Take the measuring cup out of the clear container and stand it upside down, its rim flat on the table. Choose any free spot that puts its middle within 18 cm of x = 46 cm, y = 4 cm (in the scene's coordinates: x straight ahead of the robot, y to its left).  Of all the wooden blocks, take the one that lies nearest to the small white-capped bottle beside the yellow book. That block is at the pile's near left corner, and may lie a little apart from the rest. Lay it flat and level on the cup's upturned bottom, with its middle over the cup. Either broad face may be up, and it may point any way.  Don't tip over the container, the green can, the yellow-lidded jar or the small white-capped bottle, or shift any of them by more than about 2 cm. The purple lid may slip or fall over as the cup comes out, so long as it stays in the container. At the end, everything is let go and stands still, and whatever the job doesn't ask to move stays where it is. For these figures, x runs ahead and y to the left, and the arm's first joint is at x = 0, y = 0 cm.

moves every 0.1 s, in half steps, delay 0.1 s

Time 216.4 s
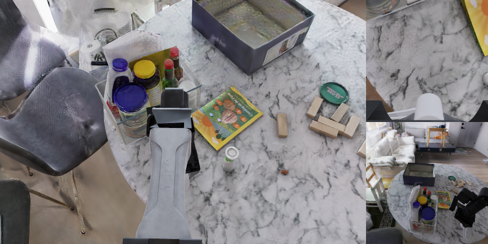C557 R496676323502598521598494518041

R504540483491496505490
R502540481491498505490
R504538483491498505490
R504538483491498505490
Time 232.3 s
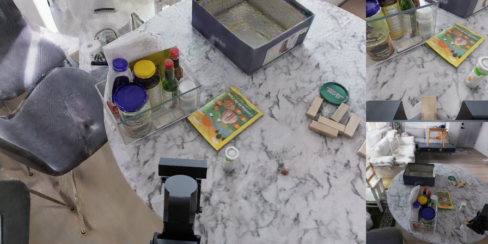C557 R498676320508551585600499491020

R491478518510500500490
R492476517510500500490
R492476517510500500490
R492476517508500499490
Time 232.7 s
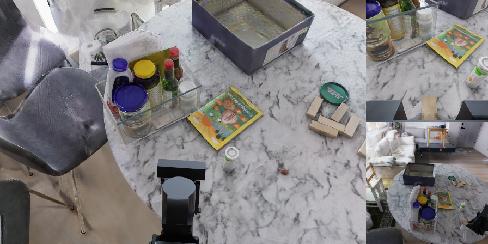C557 R498677321509550586600499490020

R492476517507498501490
R493476518507498501490
R497476516507500501490
R497478516507500501490
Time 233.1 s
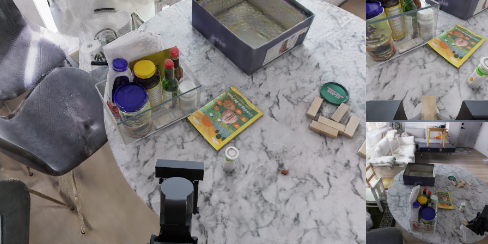C557 R497677321508550586600499491020

R499478517507500501490
R500478516507500501490
R501484511
R501492506
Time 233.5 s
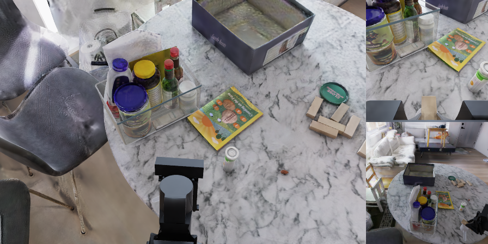C557 R497674322508548587600500491020

hold
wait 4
R500510500
R500518500
R500522497
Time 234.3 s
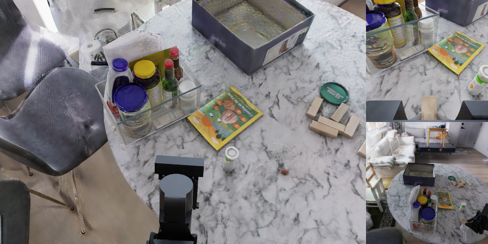C557 R497672324508545589600500491020

R500530490493500499490
R498534486490500500490
R498534486490500500490
R498534486490500500540
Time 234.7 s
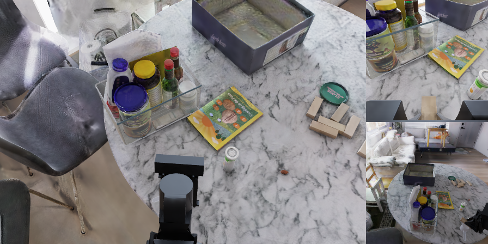C557 R497672324508544590600500491020

R498532486490500500540
R500530487492500501540
R499524489493500499522
R499520489494500501505
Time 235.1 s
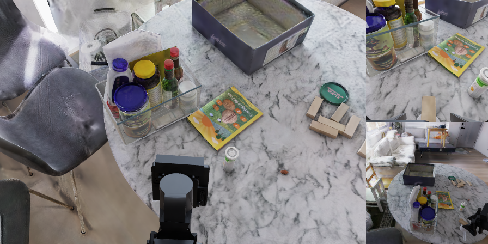C557 R497674324508546589600500491071

R500514490
R499508494
R500504497
hold
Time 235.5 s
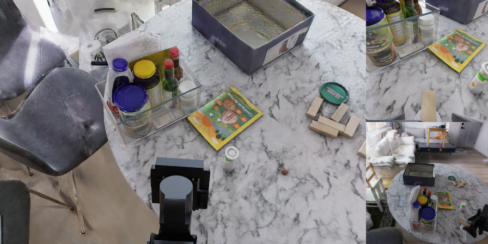C557 R497676323508547588600500491073

R500486500
R500468500
R500436500
R501394508511500499500
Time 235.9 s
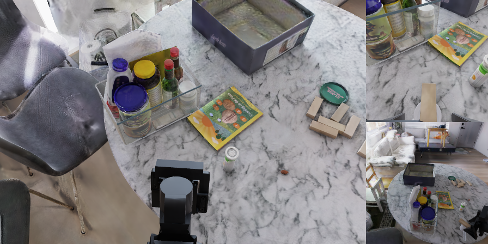C557 R497680319508555583600499491073

R499358507521500499500
R499346494524500499500
R498370483520500498500
R498390483518500499500
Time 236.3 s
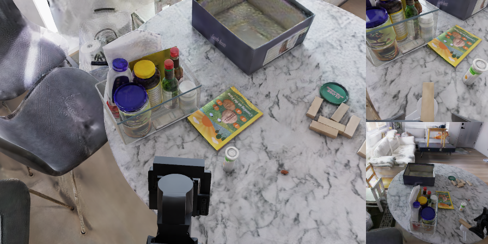C557 R497665315508553584600499491073

R498418496516500500500
R501436506514500498500
R500446513514500498500
R500450513514500498500
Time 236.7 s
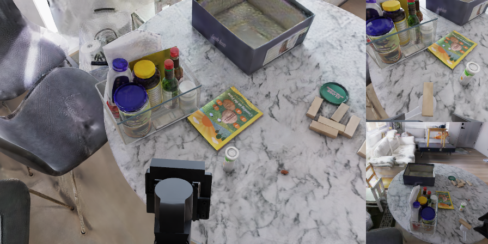C557 R496661312508552585600499491073

R500450513514500498500
R502450514514500498500
R503454513511500499500
R501468508508500499500
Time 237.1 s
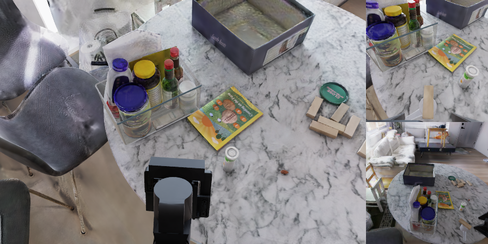C557 R496656314508548587600500491073

R502488501
hold
R501504498
R501504498
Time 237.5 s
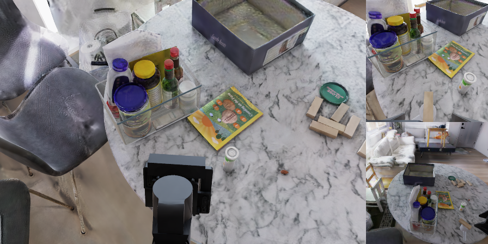C557 R496654314508547588600500491073

R501504498
R501504498
R501504498
R501504498
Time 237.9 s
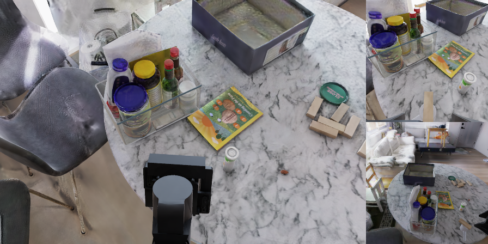C557 R496654314508547588600500491073

R501504498
R501504498
R501504498
R501504498
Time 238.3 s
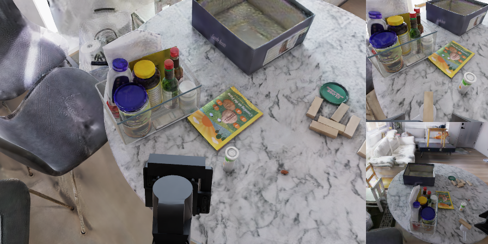C557 R496654314508547588600500491073

hold
hold
hold
hold
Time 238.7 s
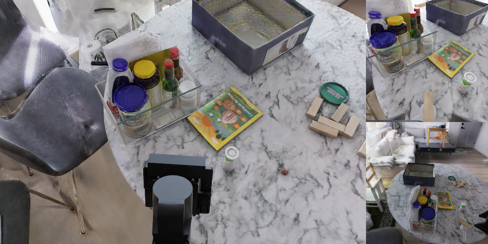C557 R496654314508547588600500491073

hold
hold
hold
hold
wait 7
done
